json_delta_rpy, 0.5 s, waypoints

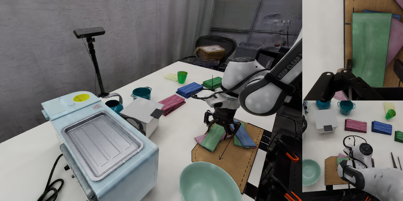R 437 22 24, 1 1 -100, -100 -2 -1, 69. Camera 347 580 523, 55 -63 -55, -76 -65 0

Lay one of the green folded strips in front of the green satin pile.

{"arm": {"position": {"x": 6.0, "y": -3.9, "z": -3.1}, "rotation": {"roll": -0.7, "pitch": 0.0, "yaw": 0.1}, "grip": 0.79}}
